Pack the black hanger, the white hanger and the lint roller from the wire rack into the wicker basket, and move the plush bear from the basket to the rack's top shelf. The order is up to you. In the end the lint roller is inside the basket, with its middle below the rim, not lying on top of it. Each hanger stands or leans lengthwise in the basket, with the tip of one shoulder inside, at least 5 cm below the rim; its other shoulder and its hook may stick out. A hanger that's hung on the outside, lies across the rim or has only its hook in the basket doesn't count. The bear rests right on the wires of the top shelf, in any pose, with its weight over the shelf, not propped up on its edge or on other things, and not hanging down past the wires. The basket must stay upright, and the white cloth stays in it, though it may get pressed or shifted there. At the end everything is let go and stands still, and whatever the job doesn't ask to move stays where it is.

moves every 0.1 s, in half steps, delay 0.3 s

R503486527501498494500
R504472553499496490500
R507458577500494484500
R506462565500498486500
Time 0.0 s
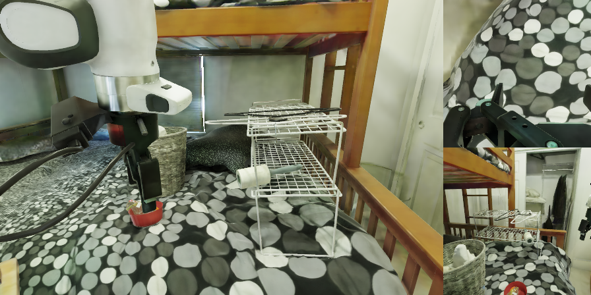C518 R463559347494599514447485583089e361452297

R508456569502498484500
R512452572502498484500
R512446584502498482500
R510456566502498486500
R510454568502498484500
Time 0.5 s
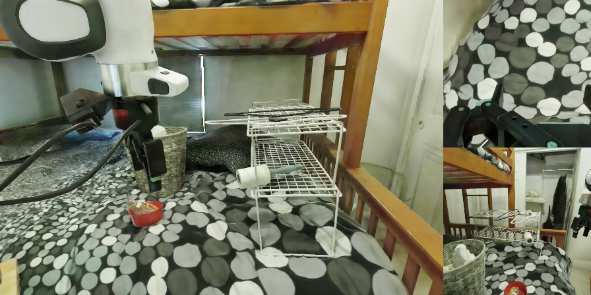C518 R463555358501599513442491581089e361452298

R512454572502498484500
R512448582502498482500
R511458564502498486500
R512458566500498486500
R518458571500498484500
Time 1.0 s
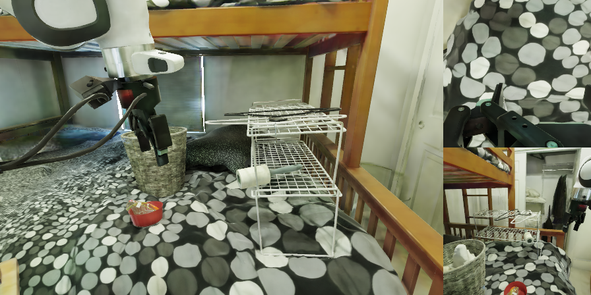C518 R464547371510599513439495579089e360452299

R520452583498498482500
R518464567498498486500
R520464569498498486500
R522460573498496484500
R522454585498496482500
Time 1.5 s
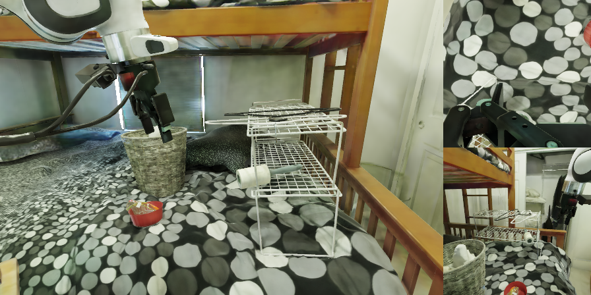C518 R464540384518597514436500577089e361451301

R518464569500498486500
R520462573500498484500
R521460575498498484500
R522454587498496482500
R518464571500498486500
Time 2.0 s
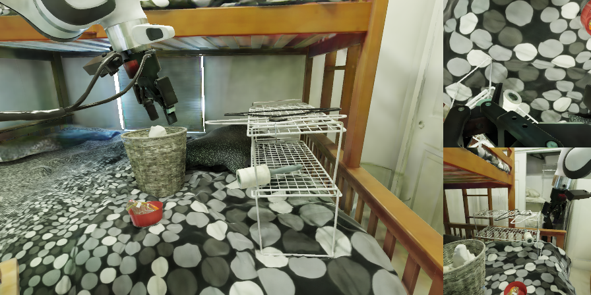C518 R465534396526596515434506575089e363450305

R520462573500498486500
R521458577500496484500
R522452589500496482500
R520462571500498486500
R520462573500498486500
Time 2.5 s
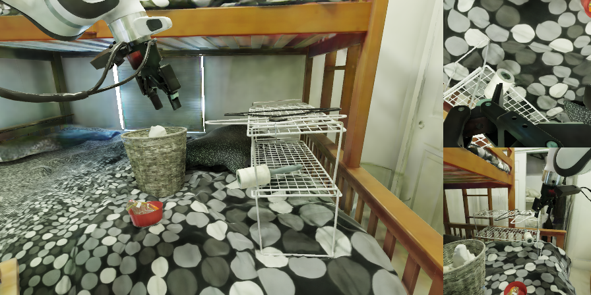C518 R466527408534593515432513573089e366450309

R523458577500498484500
R524452589500496482500
R522462571500498486500
R524460573500498486500
R525458576500498484500
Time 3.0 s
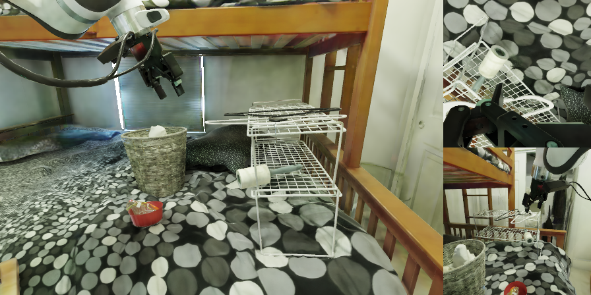C518 R467520421541590516431519570089e369449314

R526450588500498482500
R520462569500498486500
R520460571500498486500
R522458573498498486500
R521452579498498484500
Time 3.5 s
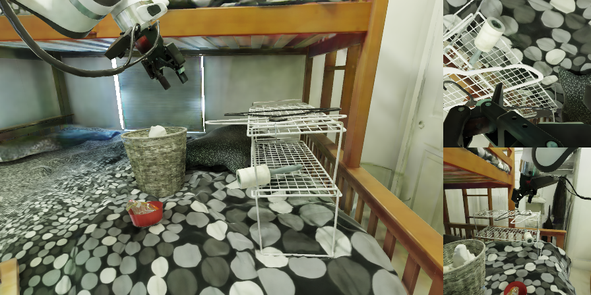C518 R468514434549585518431525567089e374449320

R518460565499500488500
R519464559499500490500
R520468551499502492500
R519468547497502492500
R515472542499502492500
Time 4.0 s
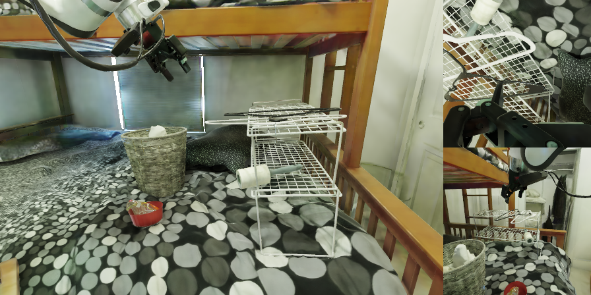C518 R469508446555581520431531565089e379450326

R512474536499502494500
R511478529499502494500
R509480525499502494500
R509480523499502494500
R507480523
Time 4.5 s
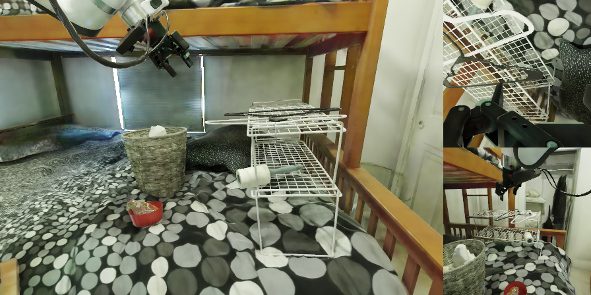C518 R471505452558579521431534564089e383450329

R507480523
R506484519
R506488515
R505490511
R505490507
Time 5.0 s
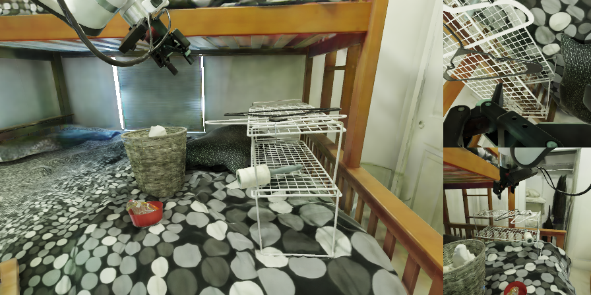C518 R471503456560577521431536563089e385451331

R503490506
R503490504
R501492506
R502494504
hold
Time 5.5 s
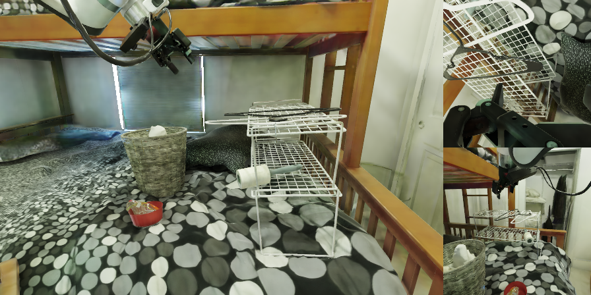C518 R472502456560577521432536564089e386451332

hold
hold
hold
hold
hold
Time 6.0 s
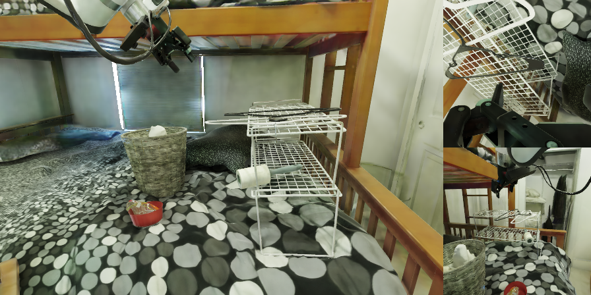C518 R472501457561577520433536564089e387452333

R500524516490498487495
R500548532477496475495
R498550534480496480500
R498564548477496477500
R506566549473496473500
R507548541478498479500
R506556547476496479491
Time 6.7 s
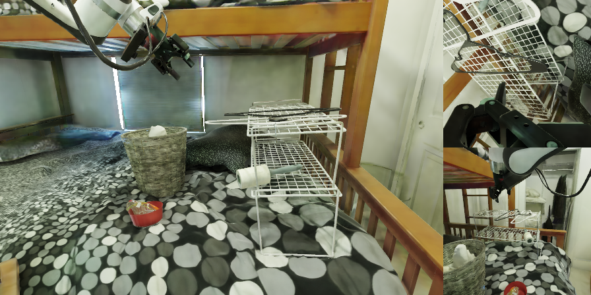C518 R472508460570571513437551558084e390454338

R512558550473496475491
R516566554468496468489
R517576558464496465500
R523580559462494463493
R531576558462494463500
